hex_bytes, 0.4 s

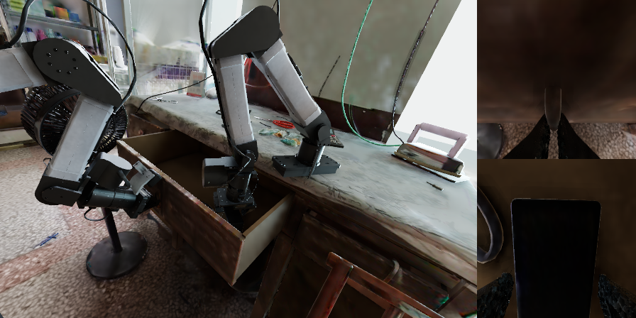R 42 434 478, -1 98 20, 96 -4 26, 75. L -200 422 477, 53 56 63, 76 0 -65, 9. Camera 498, 7 44 89, 99 -15 0

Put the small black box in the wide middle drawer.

8008136457CA81571B328800800800800800800FFF
